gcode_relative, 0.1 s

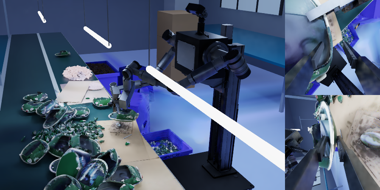R 472 -122 98, 16 94 -29, -4 -29 -96, 19. L 416 -102 133, -16 -48 -86, -56 -68 48, 37. Camera 947 1614 874, -32 -88 -34, -94 34 0

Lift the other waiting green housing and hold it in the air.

T1 G91 G1 X0.0 Y0.0 Z0.0 A0.0 B0.0 C0.0 S0.0
T2 G91 G1 X2.4 Y8.3 Z10.9 A0.3 B-0.1 C1.7 S37.0
